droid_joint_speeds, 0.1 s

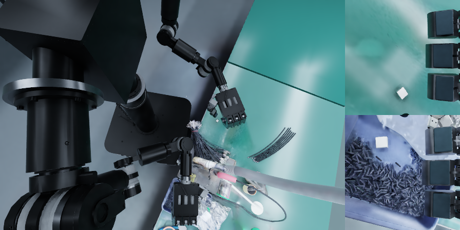R joints 105 -90 -100 -49 101 -107 -72, 359 -442 46, -5 9 -99, 49 87 5, 27, tips -111 -69 128, -99 -99 125, -75 -117 125, -53 -136 119. L joints -88 -96 -102 71 -84 -48 -59, 457 0 69, 0 13 -99, 92 -38 -5, 29, tips -112 68 129, -100 102 127, -77 121 127, -53 138 119. Torso joints 61. Base. Camera 251 -313 920, -6 31 -95, 98 19 0

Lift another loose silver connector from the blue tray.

[0.55, -0.21, -0.01, 1.55, -0.16, -0.56, 0.35, 0.77, 0.000, 0.000, 0.000, 0.000, 0.000, 0.000, 0.000, 0.000, 0.000, 0.000, 0.000, 0.000, 0.00, 0.00, 0.00, 0.00, 0.00, 0.00, 0.00, 0.75, 0.000, 0.000, 0.000, 0.000, 0.000, 0.000, 0.000, 0.000, 0.000, 0.000, 0.000, 0.000, 0.000, 0.000, 0.000, 0.00]
